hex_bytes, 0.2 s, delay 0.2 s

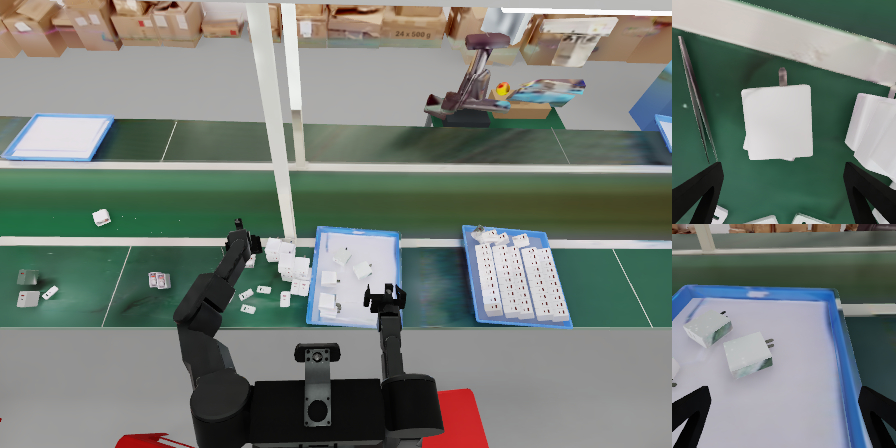R 195 1222 568, -2 33 94, 100 2 2, 99. L -321 1243 721, -6 97 24, 97 0 26, 81. Camera 1338, 2 82 57, 100 -2 0

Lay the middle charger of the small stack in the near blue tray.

80080080080080080002F80A7D78388048027D32C2
